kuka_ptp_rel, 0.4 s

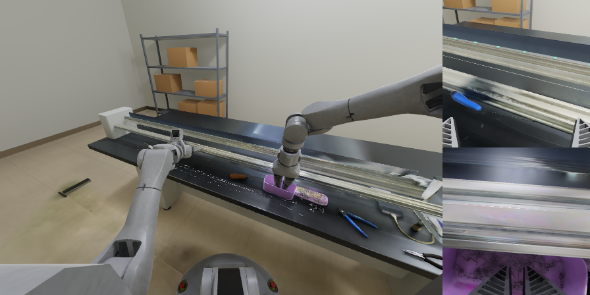R joints 22 -43 -132 -90 169 -18 -53, 322 -247 35, 18 -8 -98, -39 -92 0, 12. L joints 67 -1 1 -103 1 55 0, 519 213 139, 91 -1 -42, -2 -100 0, 119. Base. Camera -235 26 574, 87 0 -50, 0 -100 -1

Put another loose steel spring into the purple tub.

R: PTP_REL {A1 6.12, A2 -5.10, A3 -0.79, A4 -7.22, A5 1.01, A6 0.03, A7 -4.01}
R: GRIP(13.2)
